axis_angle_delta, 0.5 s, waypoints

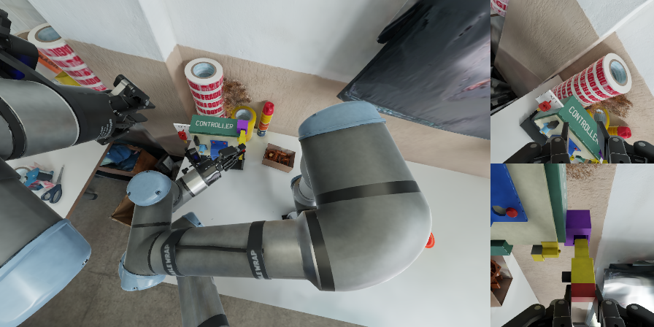R 308 -53 301, 52 -86 0, 0 0 100, 27. L 334 176 485, 67 -21 -71, 39 -71 58, 36. Camera 69 6 762, 37 -13 -92, -15 -99 7

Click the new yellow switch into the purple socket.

right position: 0.6 -0.1 0.0; gripper: 0.0
left position: 0.0 0.0 0.0; gripper: 3.6
